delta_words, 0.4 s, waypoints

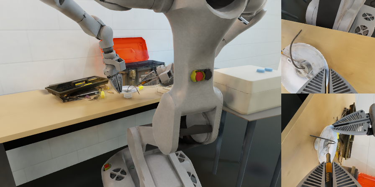R 16 310 1059, -81 45 37, -45 -89 11, 14. L -127 347 1015, 17 97 17, -68 24 -69, 6. Camera 406, 0 34 94, 100 0 0

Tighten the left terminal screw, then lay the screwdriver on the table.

R left 3 down 3 away 3 tipaway 0 close 14 L right 0 close 6
